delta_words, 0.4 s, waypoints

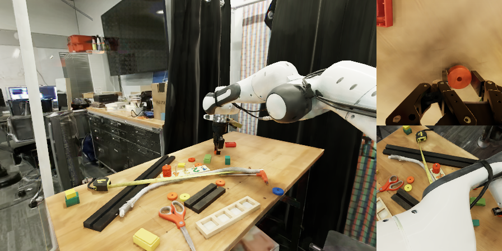R 143 388 970, -8 100 -1, 10 0 -99, 36. Camera 406, -1 24 97, 100 4 0

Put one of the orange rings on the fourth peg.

R left 9 up 65 near 14 ccw 2 close 20
